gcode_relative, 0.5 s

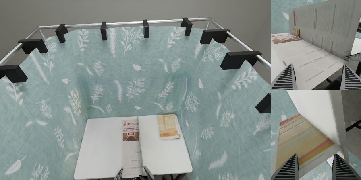R 259 -5 67, 84 51 -18, -39 35 -85, 89. L 264 113 16, 72 -64 -27, -65 -76 5, 119. Camera -44 45 1291, 70 -3 -71, -6 -100 -2

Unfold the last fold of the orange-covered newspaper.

T1 G91 G1 X-0.5 Y-0.8 Z-3.4 A-1.7 B-0.4 C0.3 S90.2
T2 G91 G1 X0.0 Y0.0 Z0.0 A0.0 B0.0 C0.0 S120.0
